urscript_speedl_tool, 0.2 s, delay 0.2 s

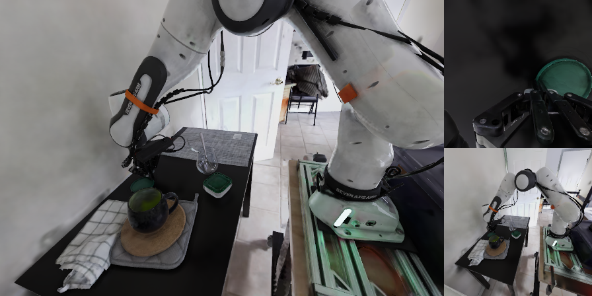R -316 463 520, -1 100 1, -53 1 -85, 2. Camera 479, -2 54 84, 100 4 0

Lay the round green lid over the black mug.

speedl(in_tool([0.131, 0.070, -0.242, -0.09, -0.06, 0.00]), a=5)
rq_move(254)
